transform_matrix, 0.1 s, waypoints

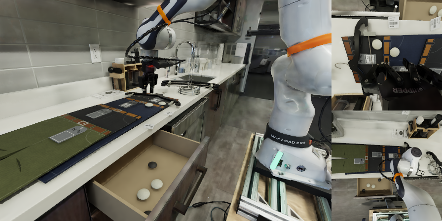R 613 4 286, 2 2 -100, -5 100 2, 57. Camera 80 649 523, 50 -78 -37, -83 -55 3
matrix: -0.999 -0.048 0.024 0.613 -0.048 0.999 0.017 0.004 -0.025 0.015 -1.000 0.286; gripper: 0.057

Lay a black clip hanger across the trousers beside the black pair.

matrix: -0.999 -0.045 -0.005 0.603 -0.045 0.999 0.000 0.000 0.005 0.000 -1.000 0.290
